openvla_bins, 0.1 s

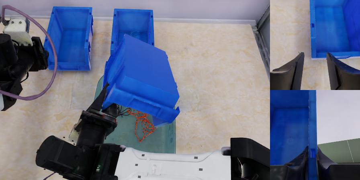R -63 0 525, 14 -82 55, -87 -37 -32, 11. L -309 -119 723, 3 -63 77, 100 2 -3, 40. Camera 725, 3 -49 -87

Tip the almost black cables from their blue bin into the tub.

128 128 128 128 129 128 0 128 128 128 128 128 128 117
